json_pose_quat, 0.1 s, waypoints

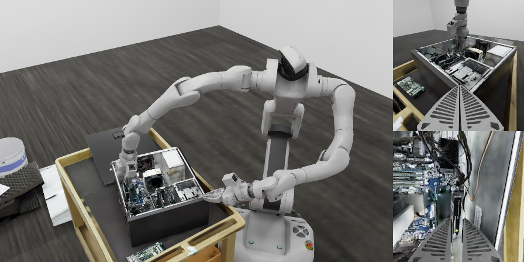R 304 -763 107, -2 -23 -97, 57 -80 18, 24. L 394 -322 197, -17 -85 -50, -98 19 0, 0. Base. Head -53 44. Camera 1517 -111 1347, -81 -18 -56, -22 98 0
{"right": {"position": [0.304, -0.763, 0.107], "rotation": [0.106, 0.948, 0.298, -0.042], "gripper": 0.024}, "left": {"position": [0.394, -0.322, 0.197], "rotation": [0.387, 0.550, -0.668, 0.318], "gripper": 0.000}, "base": [0.000, 0.000, 0.000], "head": [-0.921, 0.774]}

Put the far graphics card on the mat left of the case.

{"right": {"position": [0.304, -0.763, 0.105], "rotation": [0.101, 0.947, 0.303, -0.043], "gripper": 0.025}, "left": {"position": [0.395, -0.321, 0.195], "rotation": [0.386, 0.553, -0.666, 0.317]}}
